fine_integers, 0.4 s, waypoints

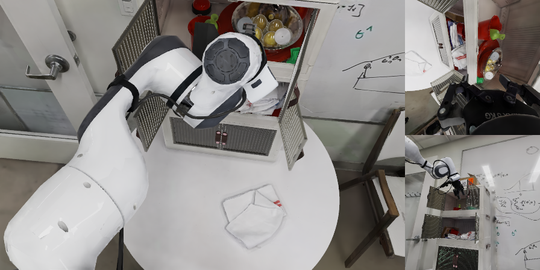R 711 17 684, 69 -8 -72, 72 2 69, 87. Camera 120 6 1315, 49 10 -87, 21 -98 0
71133,1707,68358,17629,17327,6259,8682

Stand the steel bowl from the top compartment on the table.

74361,871,67292,18835,15904,7041,8682
